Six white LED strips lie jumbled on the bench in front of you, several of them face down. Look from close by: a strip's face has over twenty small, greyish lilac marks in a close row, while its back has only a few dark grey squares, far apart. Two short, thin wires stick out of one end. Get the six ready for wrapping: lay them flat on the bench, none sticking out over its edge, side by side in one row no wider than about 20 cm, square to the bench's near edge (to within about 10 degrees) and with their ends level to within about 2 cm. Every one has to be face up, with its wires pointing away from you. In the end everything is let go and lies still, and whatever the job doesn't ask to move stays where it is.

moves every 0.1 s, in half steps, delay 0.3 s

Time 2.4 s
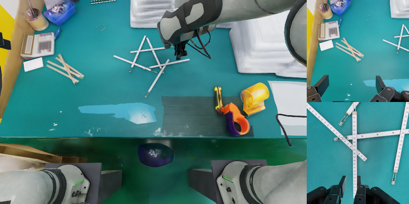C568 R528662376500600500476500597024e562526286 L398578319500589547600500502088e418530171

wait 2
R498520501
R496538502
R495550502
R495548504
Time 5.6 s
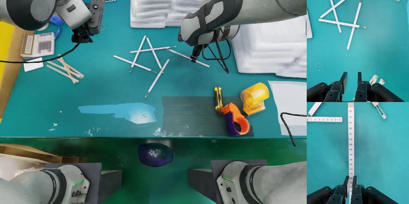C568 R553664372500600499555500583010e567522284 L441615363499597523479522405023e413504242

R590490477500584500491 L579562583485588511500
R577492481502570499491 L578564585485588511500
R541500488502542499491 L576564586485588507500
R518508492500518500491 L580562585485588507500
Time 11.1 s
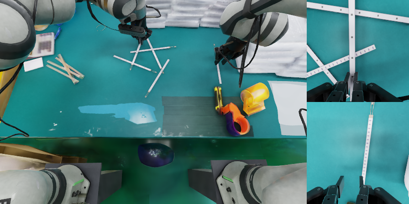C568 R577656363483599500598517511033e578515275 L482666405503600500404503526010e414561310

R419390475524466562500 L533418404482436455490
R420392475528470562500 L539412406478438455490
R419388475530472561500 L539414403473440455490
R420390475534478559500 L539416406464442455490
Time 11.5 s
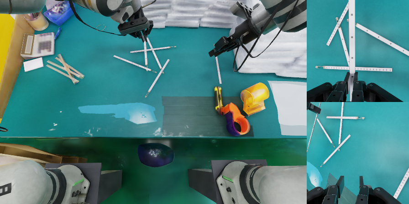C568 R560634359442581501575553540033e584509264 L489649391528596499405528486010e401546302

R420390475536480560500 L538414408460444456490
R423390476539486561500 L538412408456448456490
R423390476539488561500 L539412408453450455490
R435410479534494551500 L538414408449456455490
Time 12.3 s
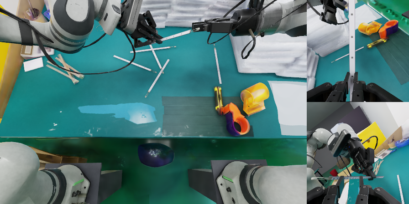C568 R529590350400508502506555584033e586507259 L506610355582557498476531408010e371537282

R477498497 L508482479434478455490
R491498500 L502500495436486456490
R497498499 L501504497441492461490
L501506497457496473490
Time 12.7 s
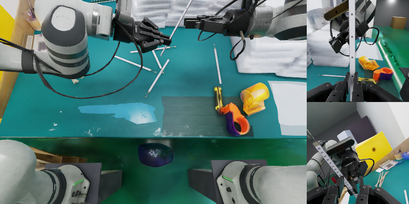C568 R522586349400500502502550587033e585507259 L512598343596527498502488401010e357552281

L502502499475500483490
L503502497489500494490
L503506497
L501508497
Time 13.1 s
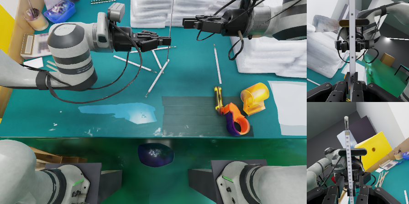C568 R521586349400500502502550587033e585507259 L512597343600501499499453412010e351575284

L503508497
L503508497
L503506497
L501504497
hold
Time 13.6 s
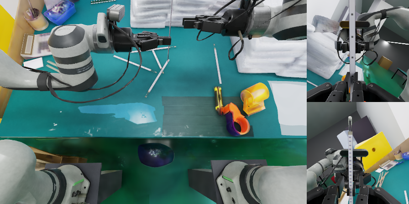C568 R521586349400500502502550587033e585507259 L512597343600499499499450413010e351577284

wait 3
R485496496
R469494494499500498500
R455496494
R455498498
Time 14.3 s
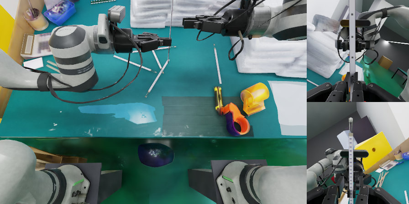C568 R521586349400500502502550587033e585507259 L512598342600500499499450414010e351577284

R468500501
R479502503
R490500502
R494500501
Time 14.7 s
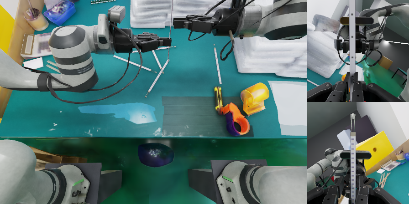C568 R513585348400501502502550587033e583506257 L512598342600500499499450414010e351577284

R496502502
hold
hold
hold
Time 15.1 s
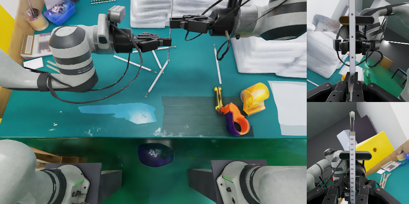C568 R511585348400501502502550587033e583506257 L512598342600500499499450414010e351577284

R498500501499498498468
R498500501499498498468
R501500502500498500471
R500502500500500500481
R500500500500500500490
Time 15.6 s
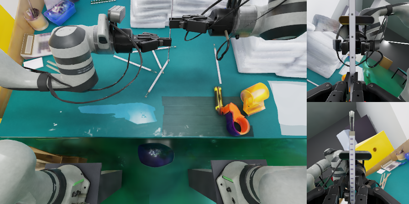C568 R510585348400501502502550587025e583506257 L512598342600500499499450414010e351577284

R500500500500500500491
R500500500500500500491
hold
hold
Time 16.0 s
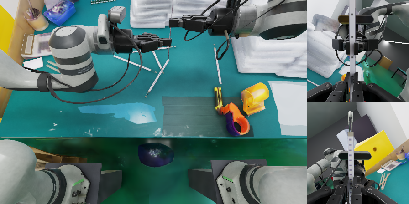C568 R510585348400501502502550586010e582506257 L512598342600500498499450414010e351577284

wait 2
R502500499 L499498503500500500514
L499500503500500500513
R514500498 L484500503500500500513
R526498499 L470500496500502500505
R550508504495500494490 L439508497492502506500
R565520508492500486490 L421516501485502511500
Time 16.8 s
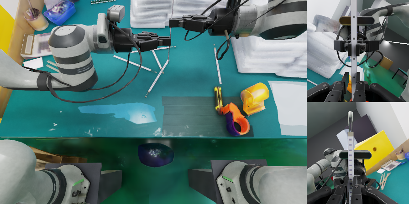C568 R511585348400501502502550586010e583506257 L512598343600500499499450414018e351577284

R569546521480502470490 L431534512466498526500
R564568530470504454490 L451548522447496539500
R561582538466508445490 L471558533441490549500e585324494
R566584538464512444490 L471556542437486550500
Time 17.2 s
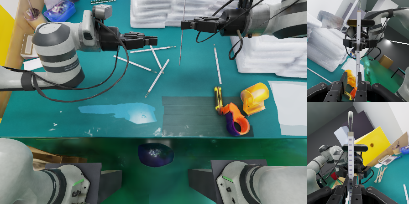C568 R522589349400509502507555583010e584506257 L498600345600506500503441419023e348566276

R570588538465516443490 L463562539437478550500
R571590540467518442490 L457566537439474550500
R569590541469524442490 L459566541444466550500
R571590540472526443490 L461566540444460550500
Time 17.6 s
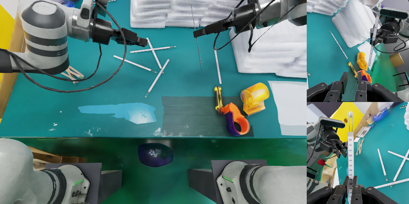C568 R537606356412547502537566565010e585506258 L490612352592539500535418454023e363535272

R571590540476530443490 L461566540451454551500
R572588542478532442490 L456568540453454552500
R571588540482534440490 L458568539461450549500
R540550526491520465490 L472544526476468530500
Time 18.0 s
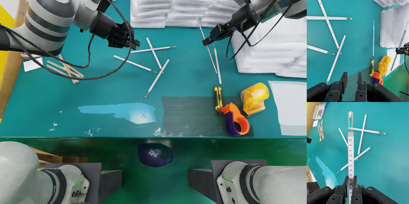C568 R552625364439579502573555541010e583508263 L481624361572569500569428504023e389517271

R543550527493520466490 L471542524481468531500
R534526517495516478490 L476530515484474523500
R543550527496518467490 L472540526484468532500
R517528519498514481490 L483528516488472521500
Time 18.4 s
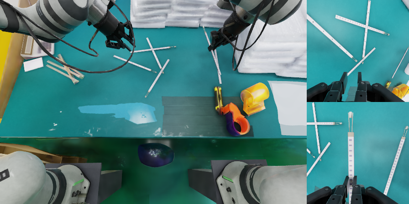C568 R564641370470595501594529519010e580512271 L474635368550587500579454542023e403516275

R539544524499518468490 L469542523486466533500
R524524515498514481490 L479530516488472523500
R523536516501508482490 L469542527492462535500
R512540512501508488490 L463552534490444540500
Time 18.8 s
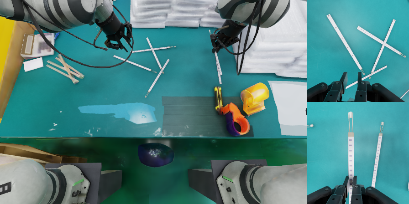C568 R572649374488599501599512506010e578515276 L470641372533594500573474563023e409518279

R513552509500506491490 L462558533493452543500
R501558506 L479550527496466530500
R497540508 L482548513500482515500
R499524507 L484552503501496506500
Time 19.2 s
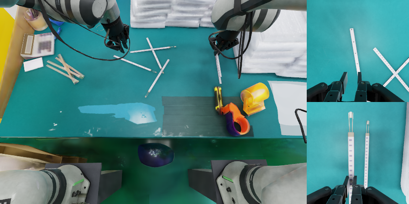C568 R576657375500600500600500499010e575518281 L463650377510600500552495585023e415522284

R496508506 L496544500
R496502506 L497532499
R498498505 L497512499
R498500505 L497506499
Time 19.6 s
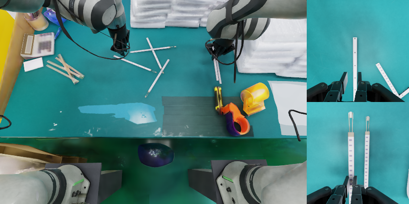C568 R577664375500600500600500498010e574522286 L461660380500600500542500591023e420527290

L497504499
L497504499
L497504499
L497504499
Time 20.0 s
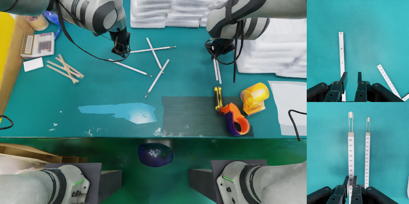C568 R576664376500600500600500498010e574522286 L461662380500600500542500591023e420529291

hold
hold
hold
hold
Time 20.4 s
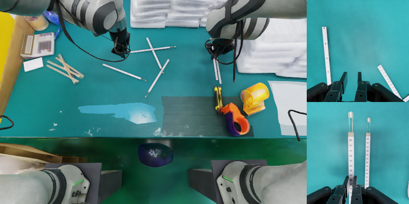C568 R576665376500600500600500498010e574523286 L461662380500600500542500591023e420529291

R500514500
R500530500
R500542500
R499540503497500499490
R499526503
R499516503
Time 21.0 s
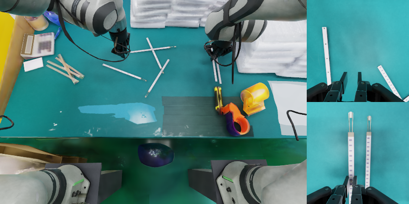C568 R576667376500600500600500498010e573524287 L461662380500600500542500591023e420529291

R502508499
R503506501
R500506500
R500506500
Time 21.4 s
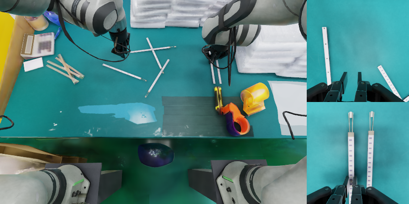C568 R576673376501600499600499498010e573528291 L461662380500600500542500591023e420529291

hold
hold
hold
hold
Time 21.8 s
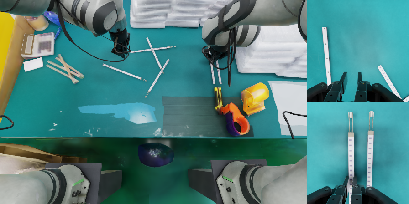C568 R576674376501600499600499498010e573528291 L461662380500600500542500591023e420529291

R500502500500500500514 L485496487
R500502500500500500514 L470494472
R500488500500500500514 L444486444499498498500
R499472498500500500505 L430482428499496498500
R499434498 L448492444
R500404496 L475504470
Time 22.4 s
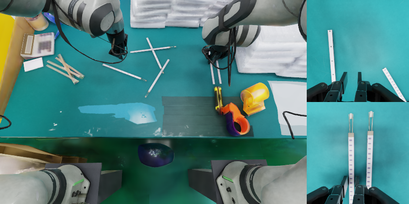C568 R576674376500600499600500498022e573527291 L457662376499600500542501591023e419527289

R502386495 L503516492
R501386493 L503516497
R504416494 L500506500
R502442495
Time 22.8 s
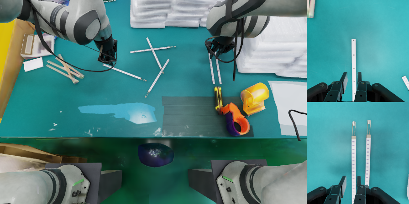C568 R576660377500600500600500498024e574522285 L448661367499600500540501592023e415520282

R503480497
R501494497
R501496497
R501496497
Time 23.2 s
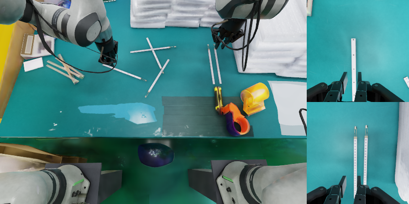C568 R576645377500600500600500498024e576515276 L448663367500600500540500591023e415521283

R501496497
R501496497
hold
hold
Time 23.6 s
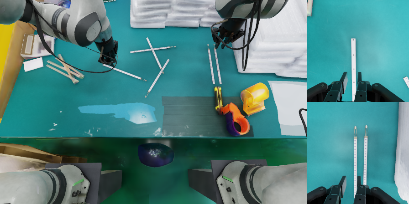C568 R576645377500600499600500498024e576515276 L448662367500600500540500591023e415521283

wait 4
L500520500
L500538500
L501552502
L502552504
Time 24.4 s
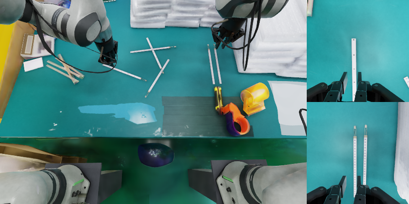C568 R576644376500600499600500498024e576515276 L448663367500600499540501591023e415522284

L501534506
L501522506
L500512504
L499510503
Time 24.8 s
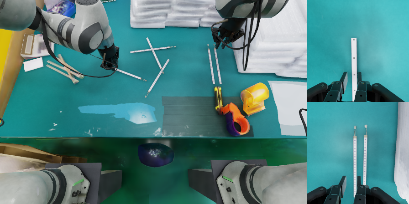C568 R576644376500600499600500498024e576515276 L448671366500600499541501591023e415525288

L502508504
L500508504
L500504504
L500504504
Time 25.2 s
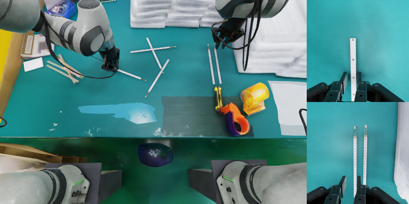C568 R576644376500600499600500498024e576515276 L448674366500600499541501591023e416527289

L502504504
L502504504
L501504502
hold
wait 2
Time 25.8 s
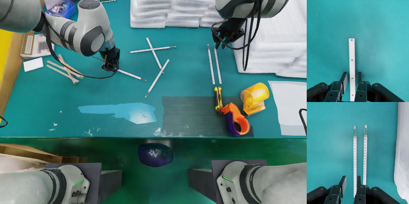C568 R576644376500600499600500498024e576515276 L448674367500600499540501591023e416527290

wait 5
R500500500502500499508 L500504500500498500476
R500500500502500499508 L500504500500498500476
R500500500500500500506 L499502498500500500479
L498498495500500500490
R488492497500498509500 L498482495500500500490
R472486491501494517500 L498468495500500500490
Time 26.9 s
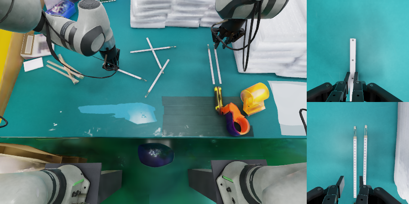C568 R576644376501600500600499498032e576515275 L448674367500600500540500592010e416527290

R437466478503488536500 L509434491499494492490
R411448468503484551500 L524414485498488486490
R393438463506482561500 L547404468494472468490
R394438465508480562500 L568408456492460453490
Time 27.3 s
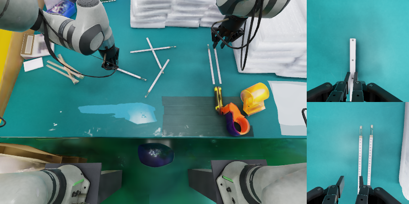C568 R572642375492600500600508501032e577514274 L448670367500600500539499592010e415525287

R389440464511482563500 L582408448487456442490
R389438463514484564500 L584402449483452442490
R391436464515486563500 L590396446478456442490
R393436463517486562500 L589394449474458442490
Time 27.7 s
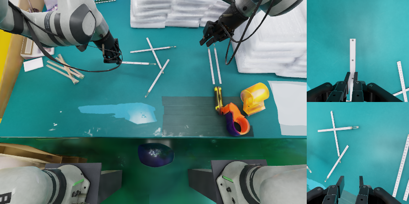C568 R550629368451587500586548516032e580510266 L459652362526597499515497599010e412516275

R392436465519488562500 L586398448469460442490
R395436466519492562500 L585398450467464442490
R415450473521494561500 L576408455462468445490
R434462480522496563500 L568416461457470445490
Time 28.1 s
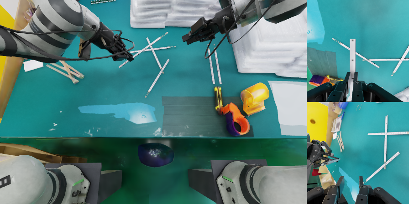C568 R526615360417556500554579531032e581508263 L477631352564577498482517597010e412509262

R466482493518498553500 L542446477455476444490
R487492499515500542500 L522470486454480442490
R485494505509500520500 L505490498455486444490
R476494504504500509500 L499492503456490447490e443546587
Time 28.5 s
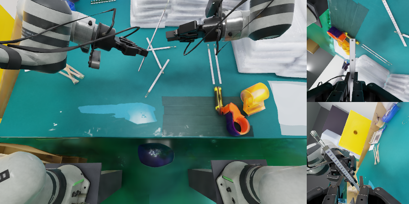C568 R510605354401515501514588545032e581511268 L493613343590545498475555580010e413507257

R470498502 L502492504468496464490e472534559
R477500504 L507492501481500478490
R493504503 L504490505494500492490
L499492503
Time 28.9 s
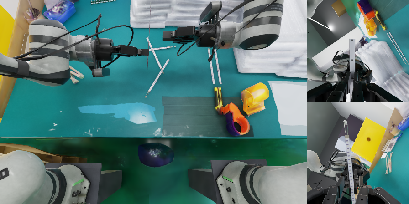C568 R506604354400500501501587550032e582514275 L494611342600507498495584554010e402514271

L498494501
L502494499
L502494499
L502494499
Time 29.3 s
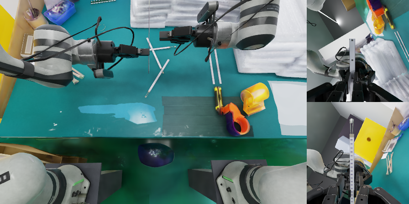C568 R504604354400500501501587550032e581514276 L494611342600500498501587549010e400516275

L500496500
hold
hold
hold
R497494503
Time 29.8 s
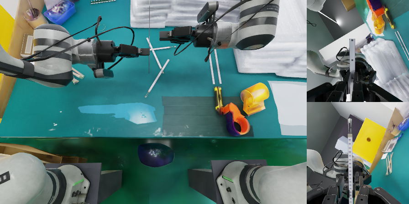C568 R504604354400500502501587550032e581515276 L494610342600500498501587550010e401516275

R494486507
R483484510
R475484509499498498500
R462492504
R460496503
R467500500
R478500501
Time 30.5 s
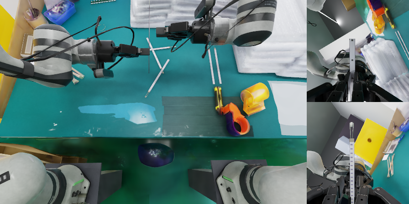C568 R500602356400500501501587550032e580514275 L494610342600500498501587550010e401516275

R492500501
R496500500
hold
hold
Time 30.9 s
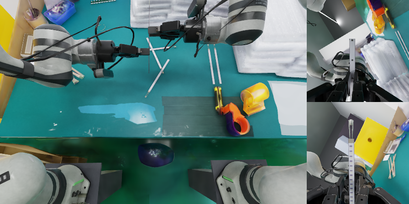C568 R494601356400500501501587550032e578515276 L494610342600500498501587550010e401516275

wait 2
R498500501499500498468
R498500501499500498468
R500498500500500500471
R502498499500500500481
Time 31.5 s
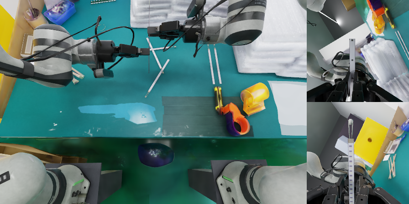C568 R494601356400501501501587550031e578515276 L494610342600500498501587550010e401516275

R502500499500500500490
R502500499500500500490
R500500500500500500490
L498500501500500500514
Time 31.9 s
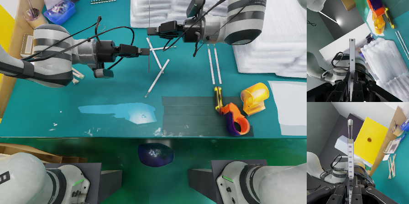C568 R493601356400501501501587550010e578515275 L494610342600500498501587550010e401516275

R502500499 L498500501500500500514
R515500500 L483500501500500500514
R526500499 L469500499500500500506
R551508501497500493490 L438500499505500506500
R568518504495500485490 L420502503510502513500
